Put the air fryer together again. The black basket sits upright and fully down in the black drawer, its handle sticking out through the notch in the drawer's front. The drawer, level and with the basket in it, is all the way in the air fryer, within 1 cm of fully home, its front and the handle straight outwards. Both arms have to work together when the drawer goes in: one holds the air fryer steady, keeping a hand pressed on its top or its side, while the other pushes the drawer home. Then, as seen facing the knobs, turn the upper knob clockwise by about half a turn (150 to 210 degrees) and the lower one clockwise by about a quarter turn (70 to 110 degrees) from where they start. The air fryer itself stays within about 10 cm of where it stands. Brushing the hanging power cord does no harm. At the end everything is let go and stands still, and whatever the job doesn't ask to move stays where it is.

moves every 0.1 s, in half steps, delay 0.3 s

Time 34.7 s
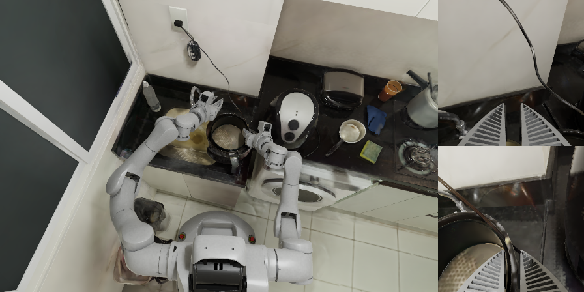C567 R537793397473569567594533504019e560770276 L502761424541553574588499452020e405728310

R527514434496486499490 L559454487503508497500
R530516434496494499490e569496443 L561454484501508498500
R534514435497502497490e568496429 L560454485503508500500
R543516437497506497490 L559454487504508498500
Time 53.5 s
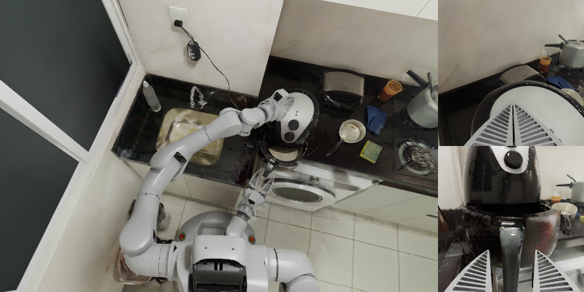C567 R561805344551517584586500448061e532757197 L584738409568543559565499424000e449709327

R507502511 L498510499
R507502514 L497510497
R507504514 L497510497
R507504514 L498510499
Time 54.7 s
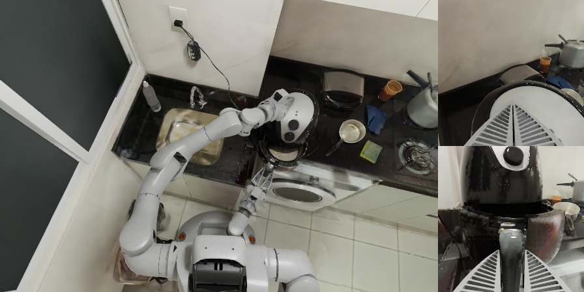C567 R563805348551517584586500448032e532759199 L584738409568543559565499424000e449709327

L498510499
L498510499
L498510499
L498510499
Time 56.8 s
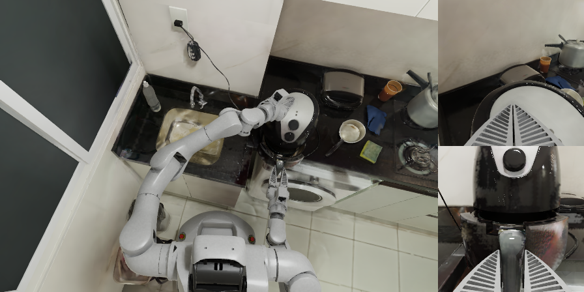C567 R576799350516524596599500483032e557755187 L584738409568543559565499424000e449709327

R506490536 L498510499
R506492534 L497510497
R505490531 L497510497
R505490525 L498510499
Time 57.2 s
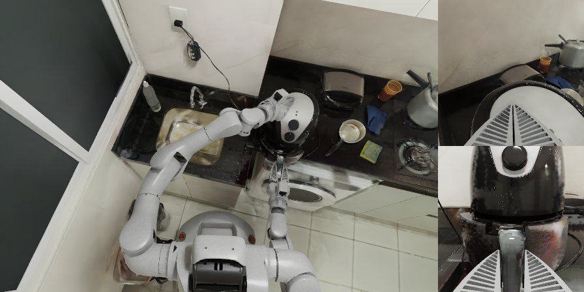C567 R577799356516524596599501483032e558759191 L584738409568543559565499424000e449709327

R501490517 L498510499
R501492514 L498510499
R501492514 L498510499
R501492514 L497510497
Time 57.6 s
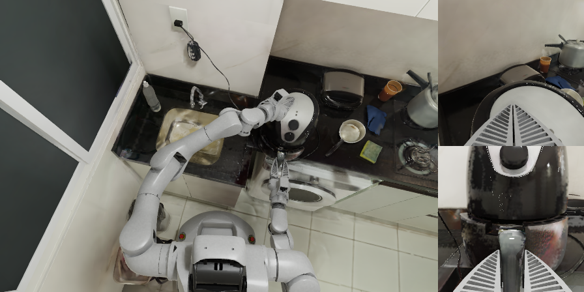C567 R578799360516524596599500483032e559762195 L584738409568543559565499424000e449709327

R503492515 L497510497
R503492515 L498510499
R501492514 L498510499
R499492510 L497510497
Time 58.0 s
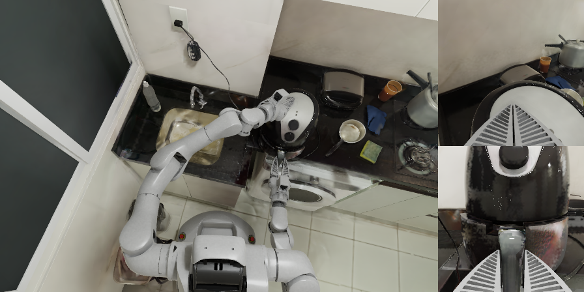C567 R579799362516524596599500483032e559763197 L584738409568543559565499424000e449709327

R499492507 L497510497
R499492504 L498510499
R499492504 L498510499
R499492504 L498510499
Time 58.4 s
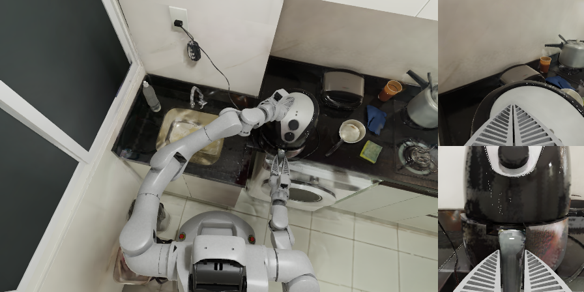C567 R579799364516524596599500483032e559764198 L584738409568543559565499424000e449709327

R499492504 L497510497
R499494504 L497510497
R497494503 L498510499
R499494504 L498510499
R499492507 L498510499
R499494510 L497510497
R499494510 L497510497
R501496508 L498510499
R501496508 L498510499
R501496508 L497510497
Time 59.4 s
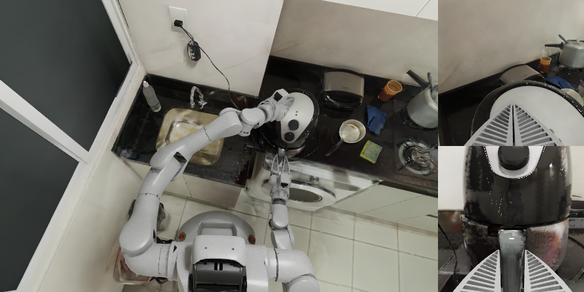C567 R579799365516523596599500483032e559764199 L584738409568543559565499424000e449709327

R499496510 L497510497
R500500500 L498510499
R500500500500500500490 L498510499
L498510499
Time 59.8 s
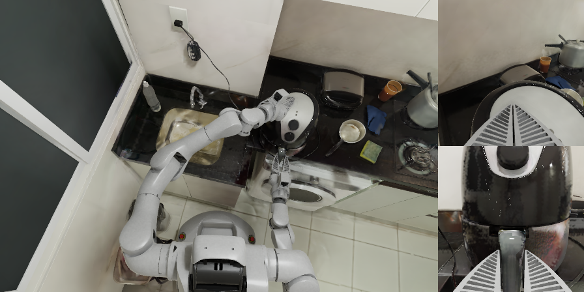C567 R580799366516524596599500483032e560765200 L584738409568543559565499424000e449709327

L497510497
L497510497
L498510499
R500498503 L498510499
R500498506 L497510497
R502498507 L497510497
R502496510 L498510499
R500500500 L498510499
R500500500 L497510497
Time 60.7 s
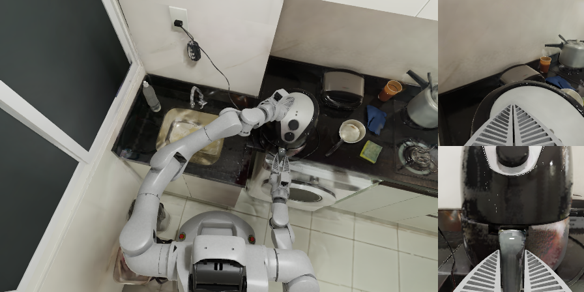C567 R580800366516524596599500483032e560765200 L584738409568543559565499424000e449709327

R500498497 L497510497
L498510496
L497510497
R492502494 L497510497
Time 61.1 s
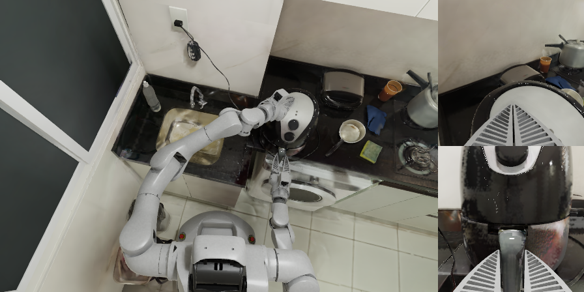C567 R580800366516524596599500483032e560765200 L584738410568543559565499424000e449709327

R485504490 L497510497
R488504492501502498527 L497510497
R494504495501500498527 L497510497
R497502497500500500526 L497510497
R497506497498500499505 L498510496
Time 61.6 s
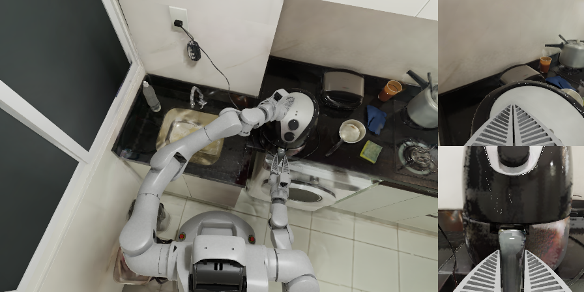C567 R579800365516524596599500483032e559765200 L584738410568543559565499424000e449709327

R498506496 L498510496
R498506496 L497510497
R497506497 L497510497
R502480486499500502500 L474482496
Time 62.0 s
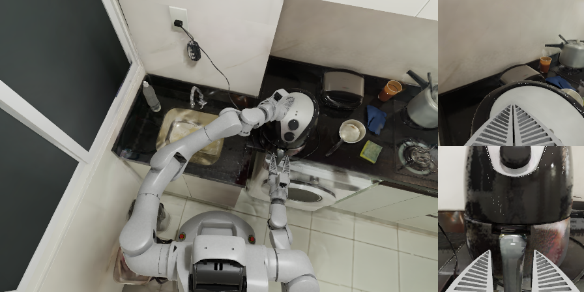C567 R578799365517522596599500483057e559764199 L584738410568543559565499424000e449709327

R506456474496500502500 L449456496499498502500
R508436478497498500500 L431462507502494501500
R502430486497496497500 L427490509502492501500
R498432493 L430510509500492500500
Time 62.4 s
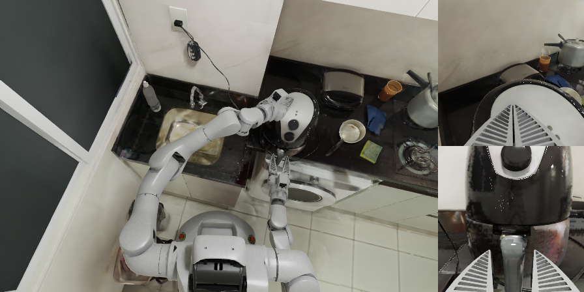C567 R578797364517523596599500483057e559763198 L581736409568544558565499424000e446709327

R498450496496492489500 L430512509500494500500
R498466499494486479500 L426512510500494500500
R496476499494484479500 L430510511500494500500e458532485
R497474500494484479500 L428510510500492500500e459532484
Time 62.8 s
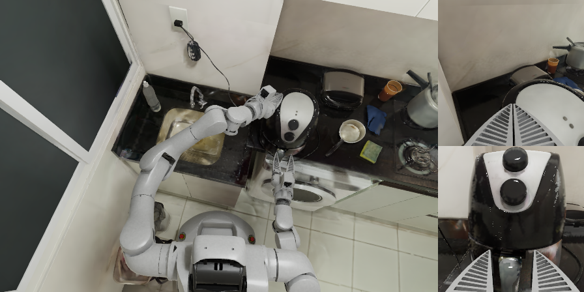C567 R579784361515525596599497485057e562761194 L568733410566543562569499427000e437712326

R497474500492484475500 L427514506499492502500
R496474502493484478500 L431512507499494502500
R496474502494484479500 L431510510500494500500
R494474500493482478500 L427510509500494500500
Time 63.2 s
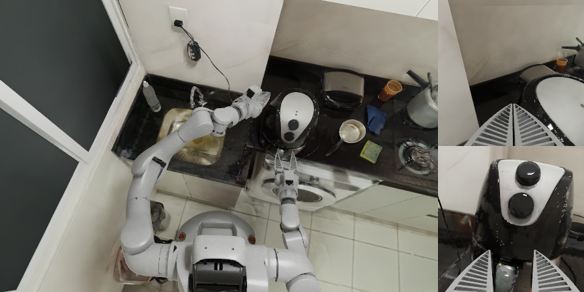C567 R579779361509528596598483496057e571759195 L554733412563542565572499431000e428717324

R493476502493484478500 L434510507500494500500
R493476502494484479500 L432510506500494500500
R493472502493482478500 L428510507498494499500
R494476500494484479500 L433510508498494499500
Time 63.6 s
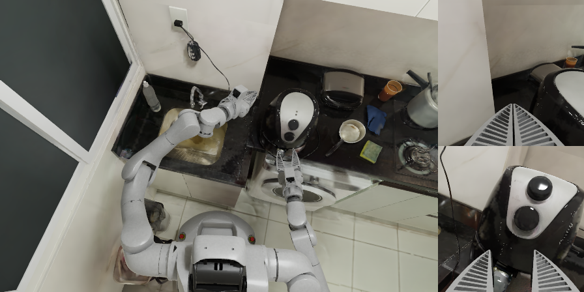C567 R579774361503531595594467507057e581757197 L540734415560542568575499434000e419720320

R492472501492482475500 L463508503
R493468502491478471500 L488504498
R492462504490476468500
R490464502489476470500
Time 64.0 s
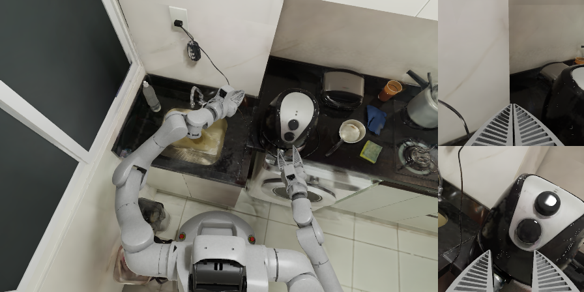C567 R578769362498536593587454519057e591754201 L528735416557541571578499437000e411722316

R490466502487476468500
R490468502489476467500 L503498497
R490468505490474468500
R495472506490476468500
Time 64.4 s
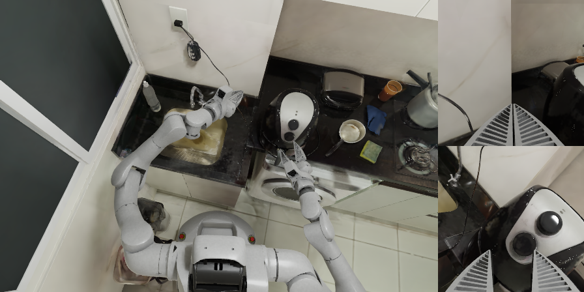C567 R578762362493544590571439536057e605747208 L527736416557542571578499437000e410722316

R497476510489476467500
R497478510489476467500
R498476514489476467500
R499478517489476467500 Le496490502
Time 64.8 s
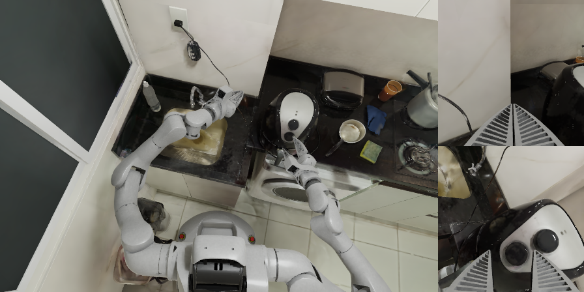C567 R578756363489552585548428550057e617737218 L527736416558542570578499437000e410722316

R499480523490474468500 Le496490502
R501484524489474470500 L496496505
R504486527489476467500
R504488529489476467500
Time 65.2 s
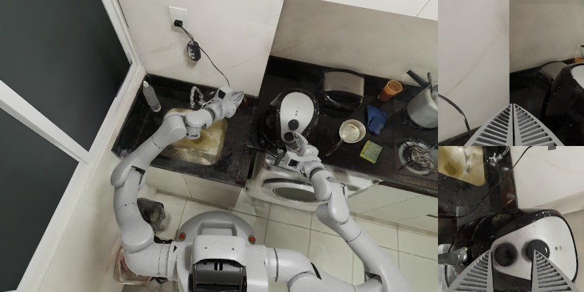C567 R579751366489561579522424562057e624725228 L528736416558542570578498437000e410722316

R502490528491478471500
R505490525492480475500
R503490521494484479500
R500492513498492487500
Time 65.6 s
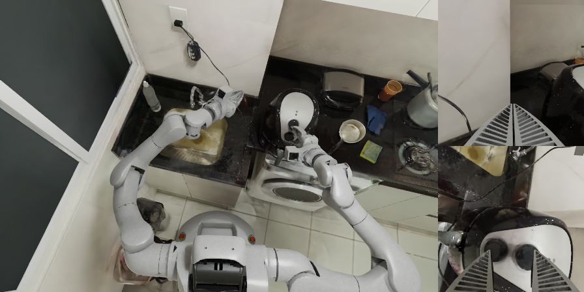C567 R580749371491569572495428569057e627717238 L527735416558541570578498437000e410721316

R499490510498492490500
R504490511498492490500
R504488514499492489500
R501488511499492489500
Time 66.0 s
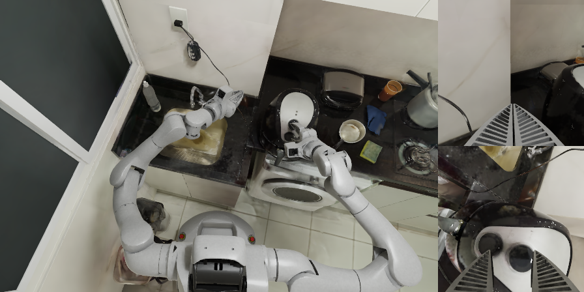C567 R581748374494573568480432571057e627712245 L527736416558541571578499437000e409721316

R500488513498492490500
R501492511498492490500
R503460521505494491500
R503462518507498495500
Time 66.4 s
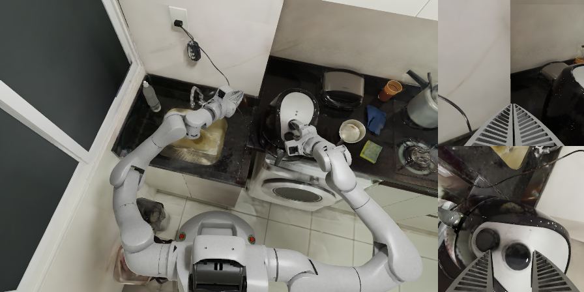C567 R582749375495575565472436572058e627711248 L527736416558541570578499437000e409721316

R501466514507500498500
R500490503
R500496500
hold
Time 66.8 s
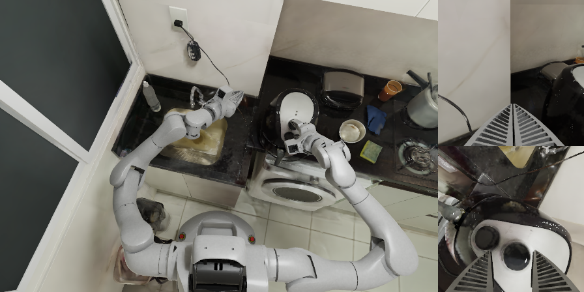C567 R582747377497576565468437571058e627713252 L527736416558541570578499437000e409721316

hold
R502502507
R502508513500498500500
R504500517
R504496517
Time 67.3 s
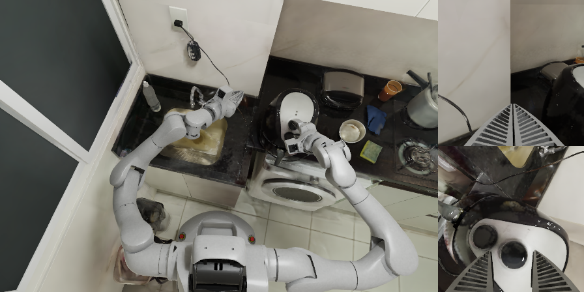C567 R582747377497576565468437571058e627713252 L527736416558541570578499437000e409721316

R502494510
R502492510
R502502510
R502506510
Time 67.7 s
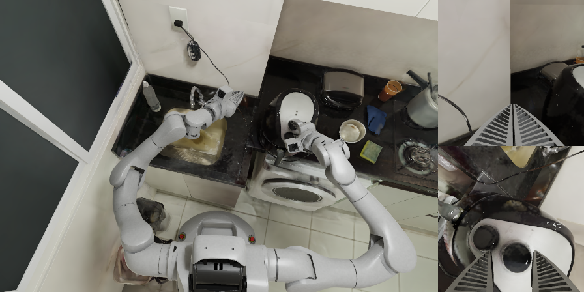C567 R583749379496576565467438571058e627714253 L527736416558541570578499437000e409721316

R502498513
R501494508502498501495
R500492506502498501495
R502496501500500500494
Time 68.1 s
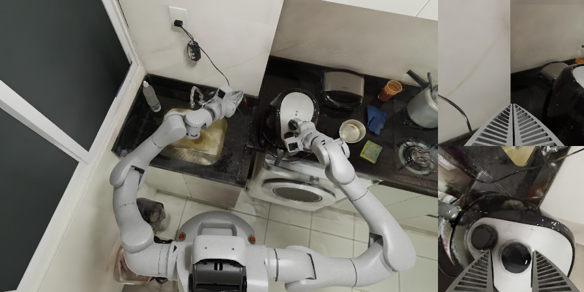C567 R583750380496576565467438571058e627714254 L527736416558541570578499437000e409721316

R500500500500500500494
R500502500500500500494
R498502499500500500494
R500500500500500500494
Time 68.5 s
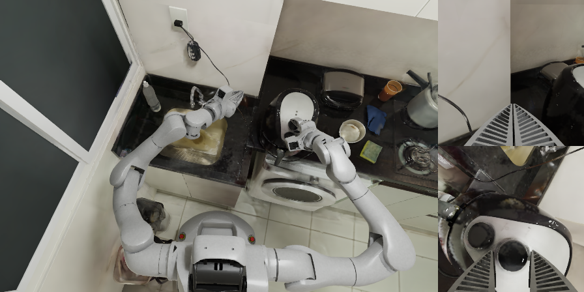C567 R583749381496576565467437570049e627714254 L527736416558541570578499437000e409721316

R500502500500500500494
R500502497500500500494
R500502497500500500495
R501502498500500500495
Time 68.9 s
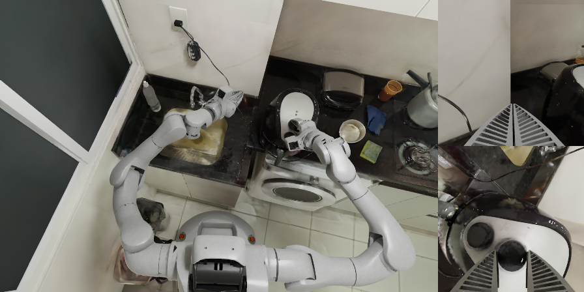C567 R583749381496575566467437570042e627714254 L527736416558541570578499437000e409721316

R501502498499500502507
hold
hold
hold
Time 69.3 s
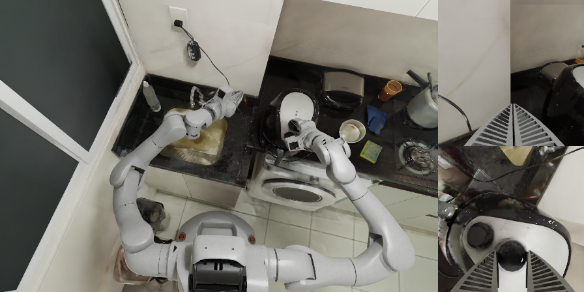C567 R583749381496575566467437570042e627715254 L527736416558541570578499437000e409721316

hold
R500504497501512511500
R501504496505522522500
R500506494507528529500
R500506494507528529500
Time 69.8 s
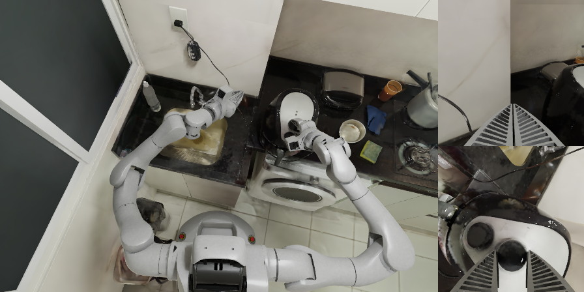C567 R583749381496575566468436570042e626716254 L527736416558541570578499437000e409721316

R498506496507528529500
R498506496507528529500
R498506496505528531500e486554498
R498506496505528531500e482558503
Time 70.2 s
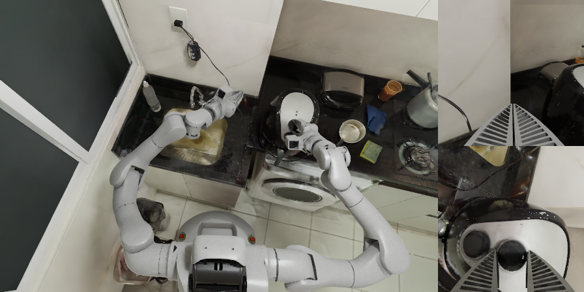C567 R583749381495570571494429570042e625723252 L527736416558541570578499437000e409721316

R498504496507528532500
R498504496507528532500
R498506496507528532500
R498506496505528531500
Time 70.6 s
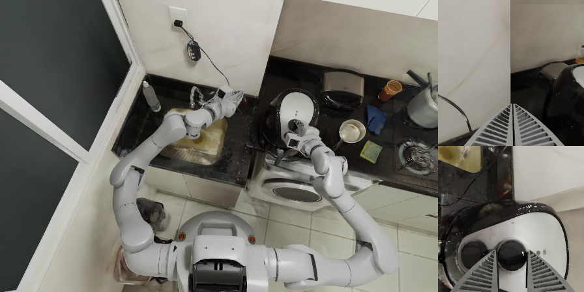C567 R583749381495565576522427564042e623731252 L527736416558541570578499437000e409721316

R498504496505528531500
R500504497507526532500
R500504497508522533500
R497504497503518518500
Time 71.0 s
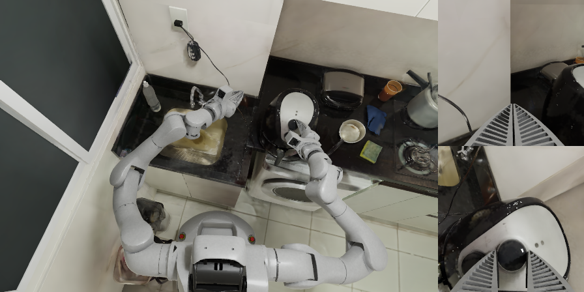C567 R583749381497560580548431553042e618741253 L527736416558541570578499437000e409721316

R497504497503520518500e385608534
R498506499506524526500e350622535
R497506497506522526500e366604531
R497506497505518522500e397574523
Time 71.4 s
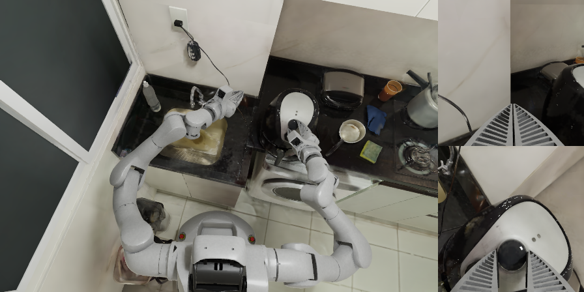C567 R583749381498555583565437543042e610752255 L527736416558541570578499437000e409721316

R496506499503512515500e435542515
R496504502501506508500
R498504499
R498504499
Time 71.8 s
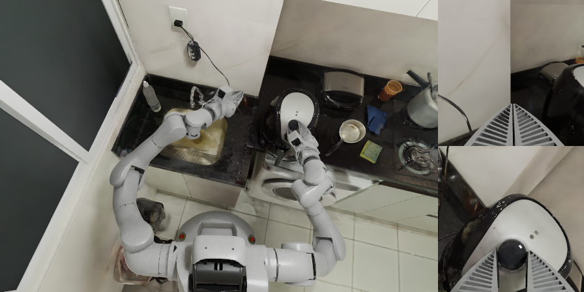C567 R583749381501552585574442535042e596764258 L527736416558541570578499437000e409721316

R498504499
R498504499
R498504499
R498504499505506512500
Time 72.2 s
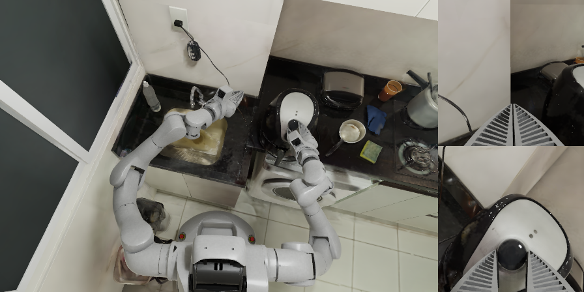C567 R583749381501552585575444534042e591766258 L527736416558541570578499437000e409721316

R496504499512512526500
R497506497518516531500
R497506497519518530500
R497506495515520531500e386530471
R498506496511522530500
R497504497511524530500
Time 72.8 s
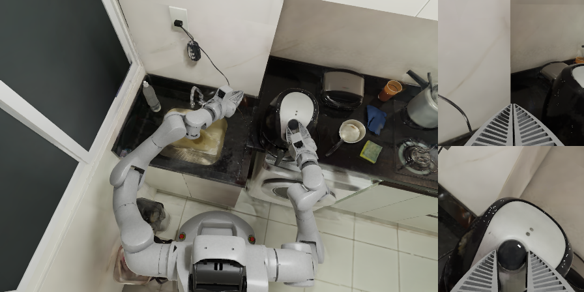C567 R583749381501544590586454521042e577773255 L527736416558541570578499437000e409721316

R497504497511526530500e362496493
R497504497511526530500e347482491
R496504499512526529500
R497504497512526529500
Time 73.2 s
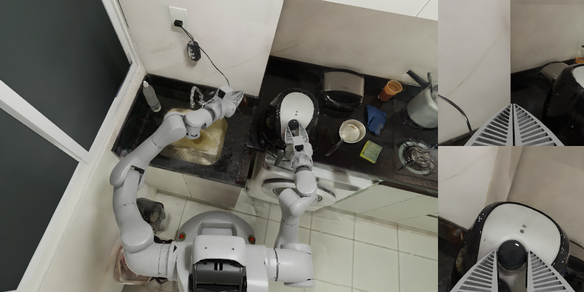C567 R583749381508536593596471503041e554776251 L527736416558541570578499437000e409721316

R497504497511524527500
R498504499509524529500
R498504499509526529500
R498504499511526527500e478488473
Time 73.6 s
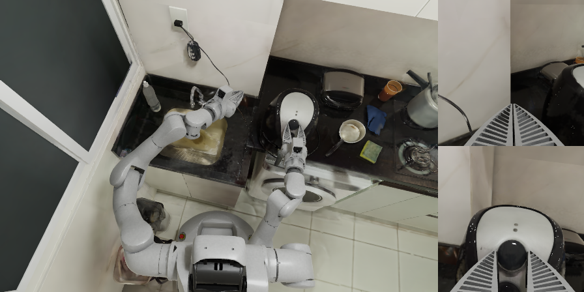C567 R583749381519530593598490483041e528770249 L527736416558541570578499437000e409721316

R498506496509526526500e499500473
R498506496509526526500
R500504497509526526500
R500504497509526526500
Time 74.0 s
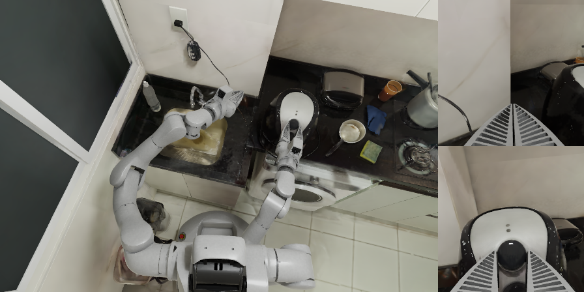C567 R583749381530528591593512466041e516764245 L527736416558541570578499437000e409721316

R500504497509526523500
R501504498509528523500
R501502498509528526500
R503502500509528526500e503502515
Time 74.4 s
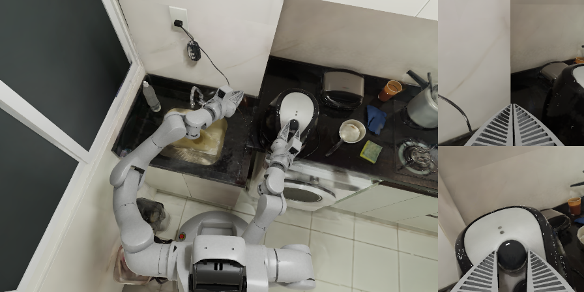C567 R583749381541528587581531451041e516764243 L527736416558541570578499437000e409721316

R503502500508528525500
R503502500508528525500
R503502500509528526500
R503502500506518515500
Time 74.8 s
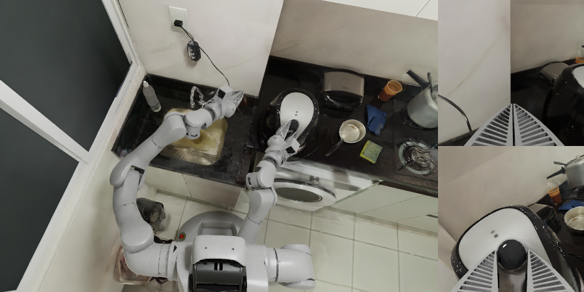C567 R583749381552531579563549440041e515763244 L527736416558541570578499437000e409721316

R504502498500508506500
R503504497
R503504497
R504502498
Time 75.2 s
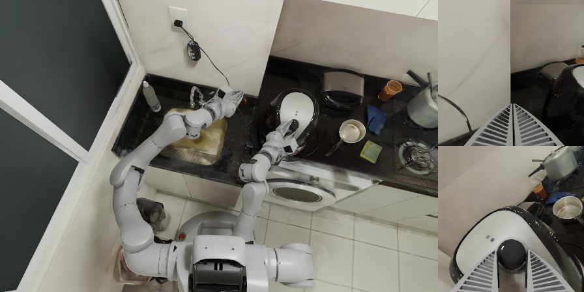C567 R582749381558534574548559435041e514763248 L527736416558541570578499437000e409721316

R504502498
R504502498
R504502498
R504502498500502500518
R504502498500502500518
R504502498500502500511
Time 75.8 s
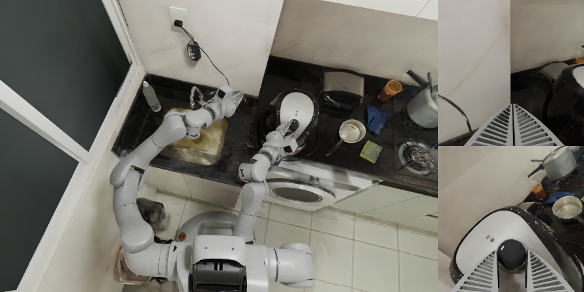C567 R582749381558534574547560435041e514763248 L527736416558541570578499437000e409721316

R504502498
hold
hold
hold
